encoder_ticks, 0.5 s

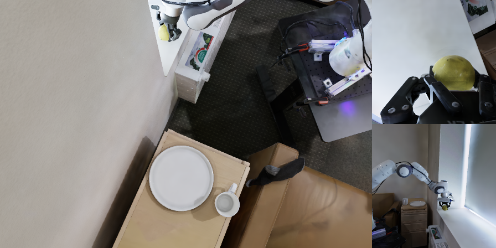R joints -36 51 13 -81 -1 140 -48, 704 -319 301, 21 6 -98, -33 94 -2, 63. Camera 797 292 1451, -5 -18 -98, -96 29 0
1638,2624,2191,1125,2032,3643,1499,63

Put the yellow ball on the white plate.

1678,2323,2233,675,2078,3799,1598,22
